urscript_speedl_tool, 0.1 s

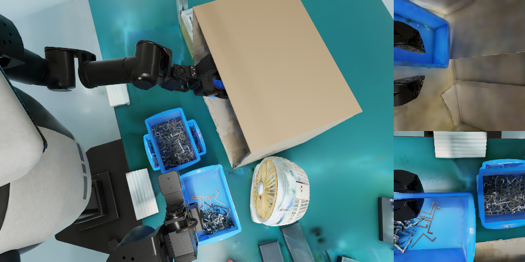R -23 784 -19, 4 98 20, 96 -9 27, 4. L 133 846 402, 82 55 15, 15 4 -99, 38. Camera 952, 0 96 26, 100 0 0

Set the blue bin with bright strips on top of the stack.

speedl(in_tool([0.099, -0.044, -0.058, 0.08, 0.07, -0.51]), a=5) # right
rq_move(255) # right
speedl(in_tool([0.000, 0.000, 0.000, 0.00, 0.00, 0.00]), a=5) # left
rq_move(149) # left
